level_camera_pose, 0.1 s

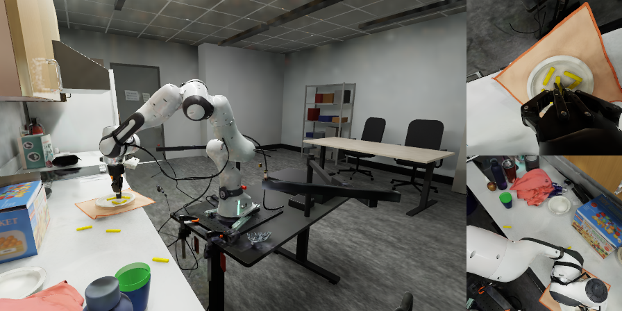R -571 443 1114, 0 100 0, 24 0 -97, 9. Camera 612, 0 21 98, 100 0 0
R357611528500600500524500403009

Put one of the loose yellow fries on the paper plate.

R357611528500600500524500403002
